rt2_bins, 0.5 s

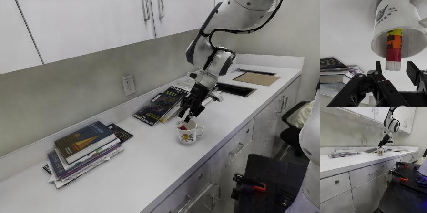R 473 -234 128, 38 53 -75, -83 55 -3, 46. Camera 165 411 558, 50 -75 -45, -86 -49 -13

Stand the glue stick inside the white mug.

0 127 125 163 128 128 128 0
